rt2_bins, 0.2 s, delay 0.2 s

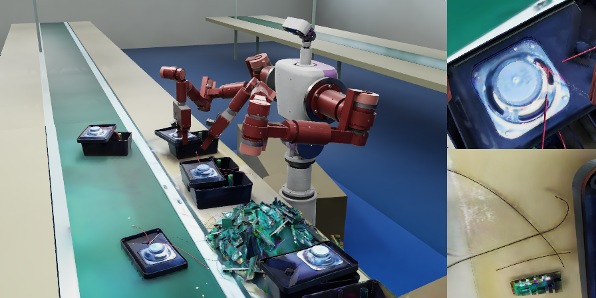R 386 -411 140, 1 0 -100, -3 -100 0, 92. L 382 -48 238, 47 -34 -82, -58 -81 1, 70. Camera 945 1677 874, -32 -88 -34, -94 34 0

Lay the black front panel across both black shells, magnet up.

1 128 128 128 128 128 128 0 128 128 128 128 128 128 61
